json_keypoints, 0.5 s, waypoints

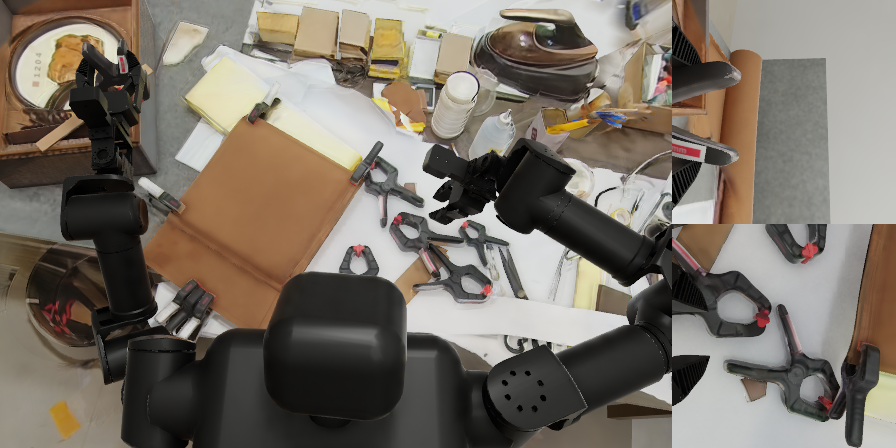R 419 -211 102, 9 33 -94, 96 -26 0, 36. L 616 443 303, 98 19 1, 19 -98 0, 66. Camera -37 5 1167, 36 0 -93, 4 -100 1
{"right": {"points": [408.3, -250.9, 214.1, 392.4, -203.4, 101.5, 446.3, -218.2, 101.6]}, "left": {"points": [498.1, 420.9, 302.6, 624.1, 400.8, 303.1, 607.9, 485.8, 303.4]}}

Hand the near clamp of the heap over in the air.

{"right": {"points": [408.6, -250.9, 214.2, 392.2, -203.4, 101.6, 446.5, -218.3, 101.5]}, "left": {"points": [497.9, 425.3, 301.2, 622.9, 409.9, 303.1, 608.9, 484.6, 303.4]}}
